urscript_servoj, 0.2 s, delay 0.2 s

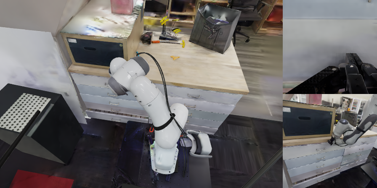R joints 69 45 -31 -114 -11 173 61, 549 405 -68, 47 -2 -88, 3 100 0, 0. Camera -397 102 973, 63 9 -77, 14 -99 0
servoj([1.1994, 0.7861, -0.5359, -1.9919, -0.1850, 3.0213, 1.0601])
rq_move(255)

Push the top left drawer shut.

servoj([1.2090, 0.7756, -0.5418, -2.0009, -0.1872, 3.0198, 1.0613])
rq_move(135)
